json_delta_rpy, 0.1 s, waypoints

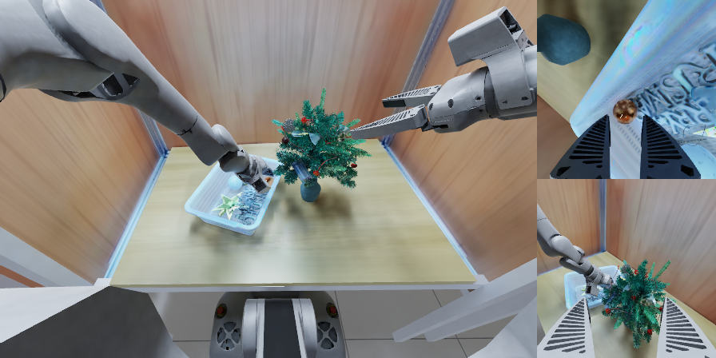R 291 -188 451, 63 52 -57, 71 -69 14, 119. L 507 45 60, 53 -27 -80, -35 79 -50, 54. Base. Head 0 45. Camera -114 27 679, 71 0 -71, 0 -100 -1

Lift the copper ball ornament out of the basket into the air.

{"right": {"position": {"x": 0.3, "y": -0.8, "z": 0.0}, "rotation": {"roll": 0.5, "pitch": -0.4, "yaw": -0.5}}, "left": {"position": {"x": 3.3, "y": -1.4, "z": -4.8}, "rotation": {"roll": 0.4, "pitch": 1.0, "yaw": -0.3}, "grip": 0.46}, "head": {"pan": 0.0, "tilt": -0.3}}
